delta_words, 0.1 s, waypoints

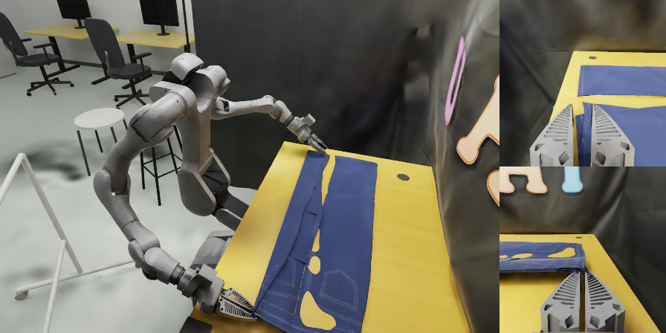R 9 867 487, 90 31 -31, -33 0 -94, 8. L 406 856 1416, 76 59 -27, -33 -1 -94, 44. Base. Camera 894, 0 56 83, 100 0 0

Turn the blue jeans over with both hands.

R right 0 tipaway 0 close 3 L right 1 up 2 near 4 tipaway 4 cw 1 tipleft 10 open 1 B499501500
